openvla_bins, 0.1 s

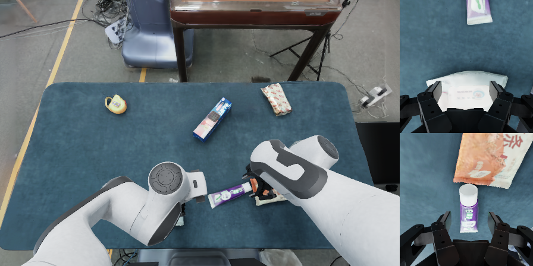R 179 189 787, -41 48 78, 32 87 -36, 55. L -69 219 753, 0 39 92, 19 90 -38, 70. Camera 874, 0 -39 -92

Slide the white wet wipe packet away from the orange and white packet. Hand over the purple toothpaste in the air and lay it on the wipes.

128 128 128 128 128 128 165 129 128 130 128 128 128 210
